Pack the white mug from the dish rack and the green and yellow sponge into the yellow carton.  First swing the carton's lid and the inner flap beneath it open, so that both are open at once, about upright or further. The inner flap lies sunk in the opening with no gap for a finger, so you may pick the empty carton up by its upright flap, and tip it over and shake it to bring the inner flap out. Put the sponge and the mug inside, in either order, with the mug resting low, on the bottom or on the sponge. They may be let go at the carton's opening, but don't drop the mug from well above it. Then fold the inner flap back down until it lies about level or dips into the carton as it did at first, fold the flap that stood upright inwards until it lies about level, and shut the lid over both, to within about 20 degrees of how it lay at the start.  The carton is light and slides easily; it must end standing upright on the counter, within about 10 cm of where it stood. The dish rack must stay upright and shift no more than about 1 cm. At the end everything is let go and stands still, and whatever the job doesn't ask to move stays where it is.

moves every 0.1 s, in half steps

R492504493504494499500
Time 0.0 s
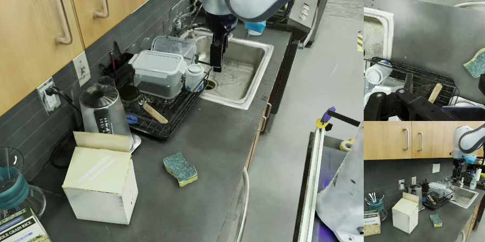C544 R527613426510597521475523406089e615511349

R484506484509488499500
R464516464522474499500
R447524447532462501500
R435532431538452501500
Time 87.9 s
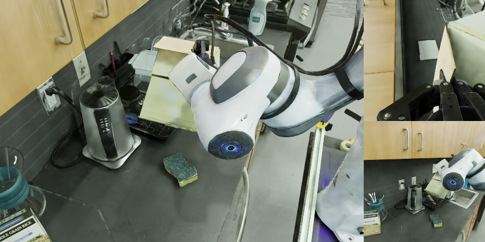C544 R511596419491512599495599487003e607513328

R486498406508498496497
R386548180469490517497
R334594070424490535497e433484559
R422550307466494511497
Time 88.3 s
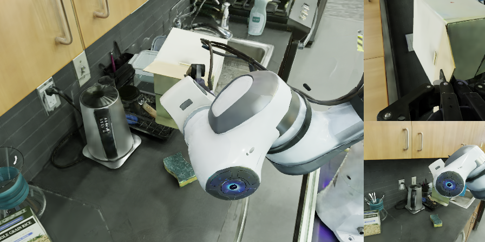C544 R501601384484524596488596474003e608514326

R524490587529502483497
R613458830540510478497
R658450929520510486497
R578480676506504494497e541510479
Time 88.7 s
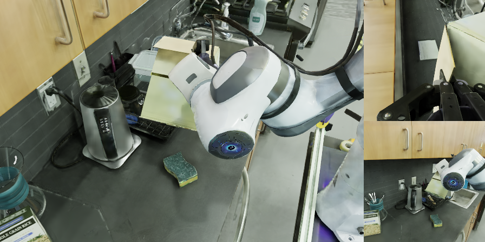C544 R511596420491512599495599488003e607514328

R485498405510498497497
R436504310511490498497
R437506331509490499497e480496514
R464508415
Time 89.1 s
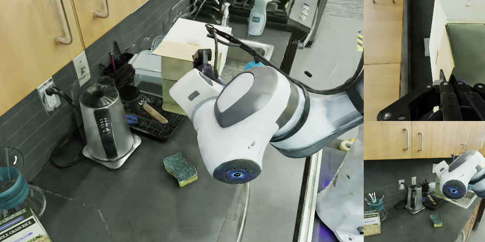C544 R508595402487506599496600494003e608515325

R483510483
R489510507494504498497
R489508507
R490506505
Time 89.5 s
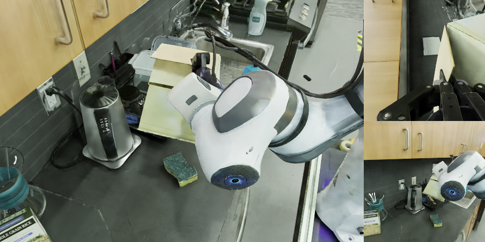C544 R508596402488507599497600493003e607514326

R490504503
R491504501
R494502500
R496500499
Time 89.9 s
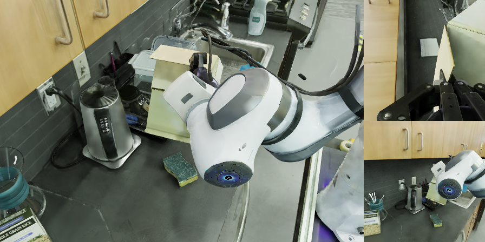C544 R507597402490509599497600491003e605513329

R496496499
R499494497
R501494498
R501496498
